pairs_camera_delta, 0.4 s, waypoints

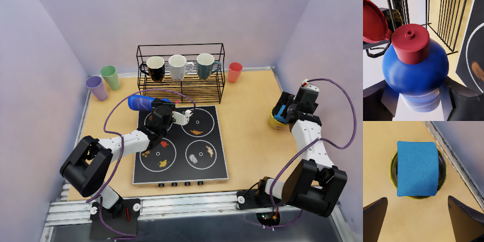R 470 -35 854, 40 -26 88, 87 41 -27, 84. L -104 -73 889, 8 -61 79, 4 80 60, 53. Camera 879, -2 -52 -85

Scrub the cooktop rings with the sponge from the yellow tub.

R: grip=+1 | L: position x=-68 y=+2 z=+16 rotation rx=+3.7 ry=-11.2 rz=+21.3 grip=-40
